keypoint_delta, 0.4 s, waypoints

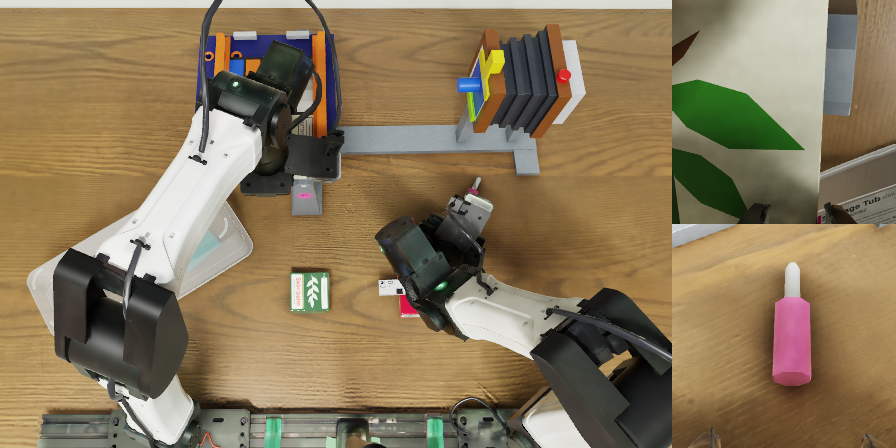R 197 840 290, 39 57 72, 88 -1 -47, 41. L -89 740 334, -2 98 17, 1 17 -99, 14. Camera 890, 1 94 33, 100 -1 0

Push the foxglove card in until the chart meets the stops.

R501501500496499503504499499 L496500522504499504504501496
